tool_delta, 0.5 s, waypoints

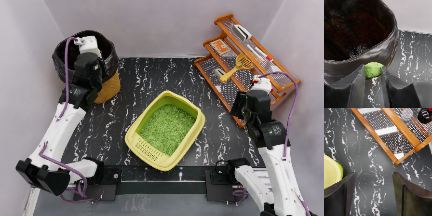R 316 683 404, 19 53 83, 97 0 -23, 55. L -260 587 545, -19 25 95, 98 2 19, 24. Camera 956, -1 86 50, 100 1 0

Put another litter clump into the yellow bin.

R500500500500500500501 L532437625472509506493
